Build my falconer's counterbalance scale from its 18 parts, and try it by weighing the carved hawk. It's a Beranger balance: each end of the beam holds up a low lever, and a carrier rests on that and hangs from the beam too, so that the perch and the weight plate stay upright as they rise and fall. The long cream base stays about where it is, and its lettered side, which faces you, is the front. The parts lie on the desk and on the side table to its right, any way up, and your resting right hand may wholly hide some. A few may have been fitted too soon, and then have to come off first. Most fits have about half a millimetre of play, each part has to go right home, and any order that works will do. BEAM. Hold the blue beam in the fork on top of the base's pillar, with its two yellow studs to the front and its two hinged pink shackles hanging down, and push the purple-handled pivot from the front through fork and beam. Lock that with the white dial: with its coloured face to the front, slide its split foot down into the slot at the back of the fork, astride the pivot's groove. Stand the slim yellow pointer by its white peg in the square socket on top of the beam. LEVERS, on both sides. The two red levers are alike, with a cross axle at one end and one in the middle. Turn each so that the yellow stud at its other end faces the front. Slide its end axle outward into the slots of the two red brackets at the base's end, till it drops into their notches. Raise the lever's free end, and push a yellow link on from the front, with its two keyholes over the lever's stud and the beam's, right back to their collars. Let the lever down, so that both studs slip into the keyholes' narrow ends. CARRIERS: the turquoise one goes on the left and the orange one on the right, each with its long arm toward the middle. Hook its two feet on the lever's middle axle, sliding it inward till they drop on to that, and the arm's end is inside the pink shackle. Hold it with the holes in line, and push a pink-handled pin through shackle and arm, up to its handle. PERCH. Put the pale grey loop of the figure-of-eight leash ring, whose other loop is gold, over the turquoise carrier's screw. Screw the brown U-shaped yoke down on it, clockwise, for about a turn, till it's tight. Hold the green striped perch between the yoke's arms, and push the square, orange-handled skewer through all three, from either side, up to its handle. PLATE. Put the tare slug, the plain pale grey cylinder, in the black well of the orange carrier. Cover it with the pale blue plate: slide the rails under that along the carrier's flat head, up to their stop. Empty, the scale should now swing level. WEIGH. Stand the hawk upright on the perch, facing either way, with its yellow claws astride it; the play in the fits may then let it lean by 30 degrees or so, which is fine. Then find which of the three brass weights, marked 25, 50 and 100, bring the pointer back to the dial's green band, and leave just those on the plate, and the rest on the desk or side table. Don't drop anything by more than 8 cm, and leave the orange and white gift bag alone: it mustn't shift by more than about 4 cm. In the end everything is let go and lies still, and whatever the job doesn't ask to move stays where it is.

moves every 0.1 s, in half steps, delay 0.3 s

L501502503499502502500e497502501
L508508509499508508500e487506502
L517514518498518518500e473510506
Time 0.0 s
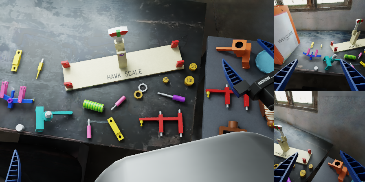C573 R566664329453525585587498549102e586652204 L418671267504527596600501496102e458636153

L525522525497526528500e458514512
L531528533498534537500e446518516
L534536536498542544500e436520523
L536540539500546551500e427522529
L532544538502550558500e423520536
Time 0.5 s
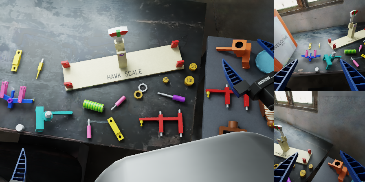C573 R566664329453525585587498549102e586652204 L421674271512530594597518482102e452638154

L530546537502556564500e419516543
L520548536503558568500e414512550
L510548535506560571500e413508556
L498546533506562571500e415500561
L484542530506562573500e418494564
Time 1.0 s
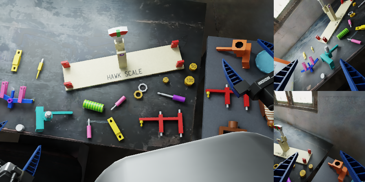C573 R566664329453525585587498549102e586652204 L428686280533543584558561446102e434642163

L469536530508560572500e425488564
L457532528507558570500e432482562
L448526525506554567500e438478560
L441516525505550563500e447474554
L440510523504544554500e455474548
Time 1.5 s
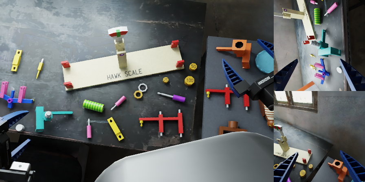C573 R566664329453525585587498549102e586652204 L424697287539564566476577440102e414641177

L443502521502538547500e463474543
L448500517502530539500e471478532
L462496515501522528500e480482523
L477498507499512516500e487488515
L491498503500504506500e494496506
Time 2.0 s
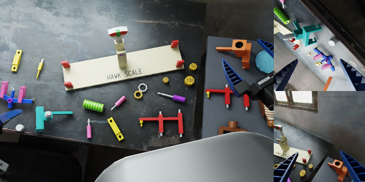C573 R566664329453525585587498549102e586652204 L410701292528579555422552464102e402635189

hold
hold
hold
hold
L501506504500508506500e498500508
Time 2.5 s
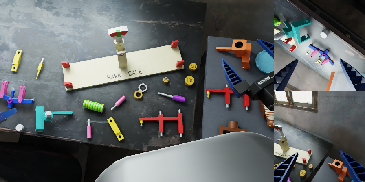C573 R566664329453525585587498549102e586652204 L406700293523581553415544471102e400633192

L499520515500526521500e493504529
L497534528499548535500e488504555
L490538537497560547500e485502571
L481534538497562549500e487496573
L481524534497556543500e489492566
L482512524496536530500e494492544
L492502512498514512500e498496520
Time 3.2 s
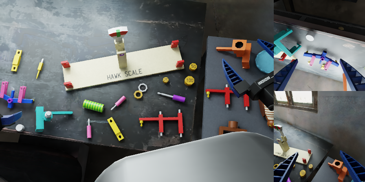C573 R566664329453525585587498549102e586652204 L404707297518587546402521498102e398634201

hold
hold
hold
hold
L501506503500502500460
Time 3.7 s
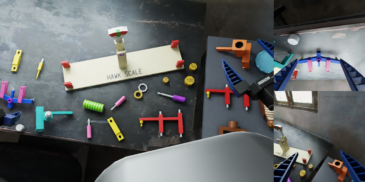C573 R566664329453525585587498549102e586652204 L401710302511591540403501525102e396633210

L503512505500502500460
L504514506500500500460
L504514508500500500460
L504514508500500500468
L504512508503500499483
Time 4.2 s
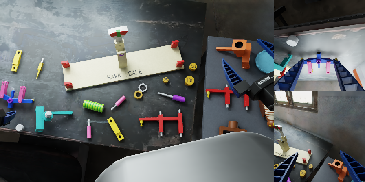C573 R566664329453525585587498549102e586652204 L401711302511591540403500526065e397633211

L504512508
L502514507
L504518508
L505520512
L505518510
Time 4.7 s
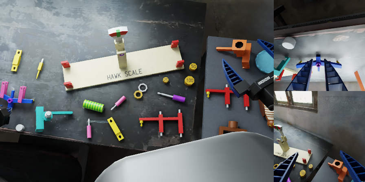C573 R566664329453525585587498549102e586652204 L401715304511591540403500525027e398635212

L504514508
L503508505
L503506505
L503504505
L501502503
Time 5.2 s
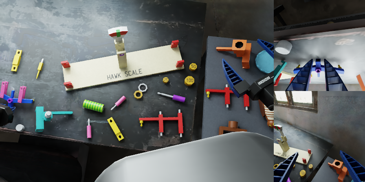C573 R566664329453525585587498549102e586652204 L402719305511591540403501525027e400637214

L501500503500500500474
L501500503500500500474
L501500503500500500486
L502500501500500500489
L502500501500500500489
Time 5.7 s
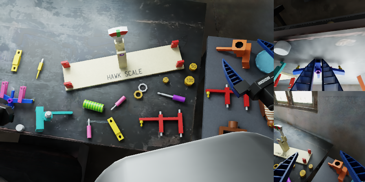C573 R566664329453525585587498549102e586652204 L402719306511591540403500526013e400638215

L500500500500500500489
L500490500
L502480501
L499458502
L497442501
L495434503
L496436501
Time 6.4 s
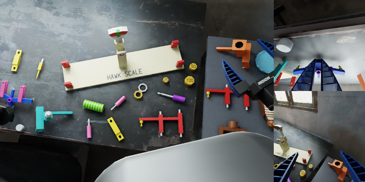C573 R566664329453525585587498549102e586652204 L403717306511591540403501526012e399637215

L496460501
L497484501
hold
hold
hold
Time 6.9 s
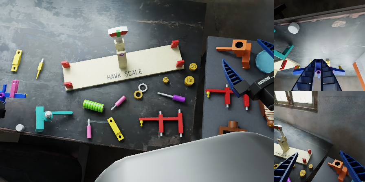C573 R566664329453525585587498549102e586652204 L402705306511591540403500526012e396631213

hold
L505498504501500498490e499500502
L527496513499496491490e500500513
L558490527497492482490e503500528
L590482540496492473490e505500544
L614476545492490466490e507500557
L630466546489490463490e510496566
L644458542483490461490e513488576
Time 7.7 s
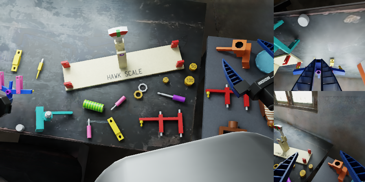C573 R566664329453525585587498549102e586652204 L410703309518590539403510521012e396631217

L650450536478490463490e516482581
L649444527473490466490e519474584
L644438515470490469490e522466583
L633438503466490474490e524460581
L621440495466490483490e528454576
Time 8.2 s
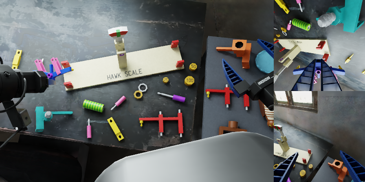C573 R566664329453525585587498549102e586652204 L441695318541586531409541507012e398629232

L604442490466490489490e530450571
L589446485466492493490e530448562
L571454483467490498490e531450554
L556462484472490501490e528454545
L542468486479492501490e523460533
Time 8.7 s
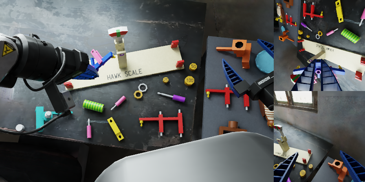C573 R566664329453525585587498549102e586652204 L476679317558581508422558478012e405618253

L529476488484494503490e517468525
L515488494491498503490e510480514
L507496498e504492506
hold
hold
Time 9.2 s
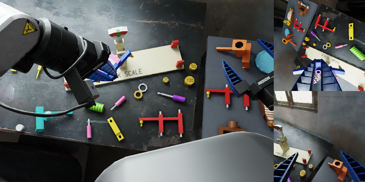C573 R566664329453525585587498549102e586652204 L487671313557582496424551460012e411608262

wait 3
L514494502496496499490e508494507
L548480507487490500490e532482529
L589464512477484501490e565466553
L614452512472480503490e589450563
L610454511472478508490e598440555
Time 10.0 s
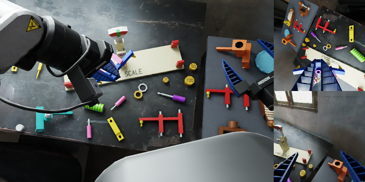C573 R566664329453525585587498549102e586652204 L490670313557582494425549456012e414606264

L591460511480482510490e590444540
L556474508488488511490e562462522
L522490503496494505490e527482509
hold
hold
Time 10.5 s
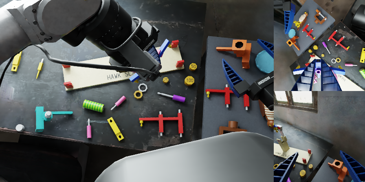C573 R566664329453525585587498549102e586652204 L514660315555582485433533434012e432596276

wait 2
R496500501501498498500e503500503
R480498504504490495500e509502511
R459494510510478489500e519506527
R439490514514468483500e529508541
R424488513518462478500e535508553
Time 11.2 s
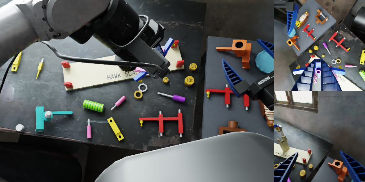C573 R565664329452525584586496551102e586652205 L516659316554583485433531432012e435594277

R414486512523454476500e540506565
R409484508528448471500e544502577
R410484505531444468500e546498586
R413484497536442466500e546490593
R422484494541442465500e544482596
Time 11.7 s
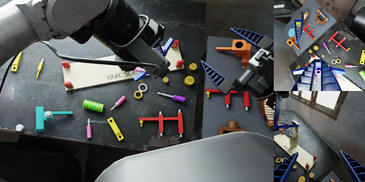C573 R550662331434523571567475570102e593654215 L516659316554583485433532432012e435594277

R432486490541440463500e542474598
R444488490543442464500e539466601
R459488491545444466500e534460595
R473490491542448467500e529454587
R487488496540452469500e524450581
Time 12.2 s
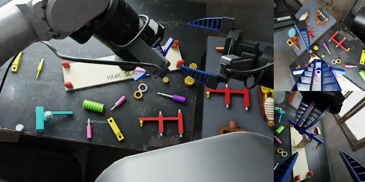C573 R529658330412531536507432573102e605650240 L516659316554583485433532432012e435594277

R496488499536456472500e521448572
R504488501533462475500e518450561
R508488502530468478500e514454549
R510488503523474482500e510460539
R510492503516482488500e508470528
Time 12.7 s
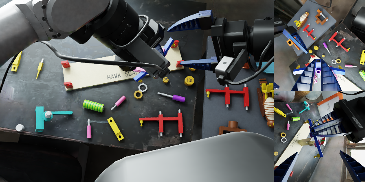C573 R524655328412547511460416537102e612639259 L516659316554583485433532432012e435594277

R505494504508488494500e503482516
Re501492509
hold
hold
hold
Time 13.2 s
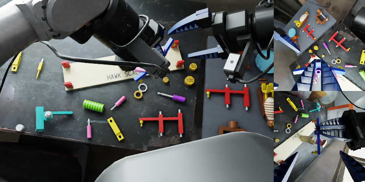C573 R526653328416555504446417515102e614631267 L516659316554583485433532432012e435594277

hold
R496504499500500500460
R492506499500500500460
R489508501500500500460
R487506500500500500460e510484503
R487506500500500500464e511480504
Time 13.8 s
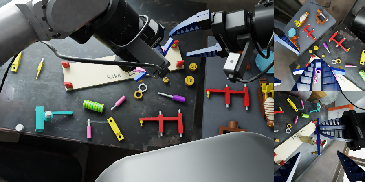C573 R526654328417555503446417515080e614630268 L516659316554583485433532432012e435594277

R492508499501500498480
R488506498500500500494
R487506500
R487506500
R487506500
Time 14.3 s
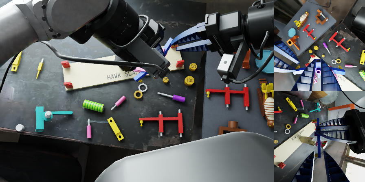C573 R523655328417555503446417515022e615629268 L516659316554583485433532432012e435594277

R485508499
R485508499
R485506499e498496506
R489502501e500494506
R492504499
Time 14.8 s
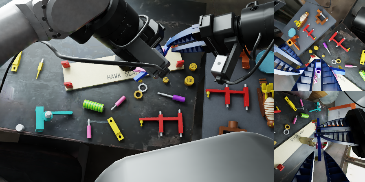C573 R520657328417555503446417515022e614630269 L516659316554583485433532432012e435594277

R491504501
R492504499
R494504500
R494504500
R496502501
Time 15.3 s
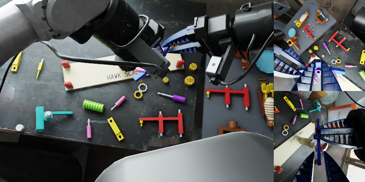C573 R518658329417555503446417515022e613630270 L516659316554583485433532432012e435594277

hold
R497500501500500500478
R497500501500500500478
R498500499500500500490
R498500499500500500493
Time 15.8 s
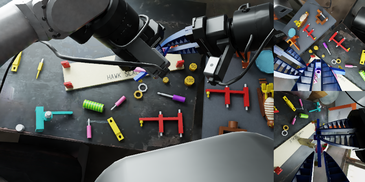C573 R517659329417555503446417515016e613630270 L516659316554583485433532432012e435594277

R500500500500500500493
R500500500500500500493
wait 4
L500500500500500500514
L500500500500500500512
L500500500500500500510
hold
hold
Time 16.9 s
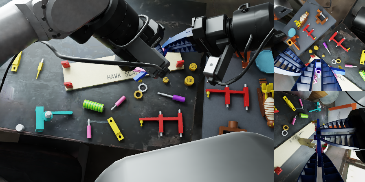C573 R517659329417555503446417515008e613630270 L516659316554583485433532432017e435593277

hold
L495492503
L491484503
L484476505
L479472508
L476466509
L474464508
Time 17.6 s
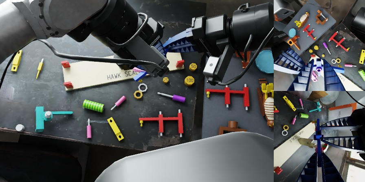C573 R517659329417555503446417515008e613630270 L515657316554583485433532432022e435593276

L484478505
L492492504
hold
hold
hold
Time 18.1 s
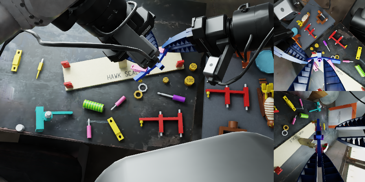C573 R517659329417555503446417515008e613630270 L510650317554583485434532432022e432590275

hold
L486504504502500501500e492502498
L451518516507496504500e468508488
L399538526513490511500e435516473
L351554532518486514500e410522454
L315562526522486518500e395524434
L288568511524484524500e391522416
L277566493524484531500e395516403
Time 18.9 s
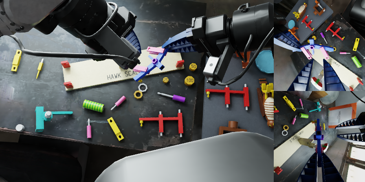C573 R517659329417555503446417515008e613630270 L496655321550586494434533432022e424591271

L281556475522488535500e410508395
L298542462518490535500e428498397
L328530455514492534500e446492407
L371518458510496528500e465490428
L423510471505500516500e481492456
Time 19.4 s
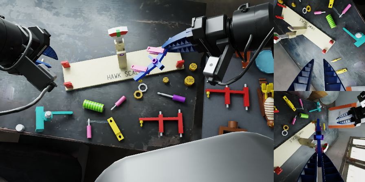C573 R517659329417555503446417515008e613630270 L448668323529594516434532432022e401595252

L471504486e494498481
L495502496
hold
hold
hold
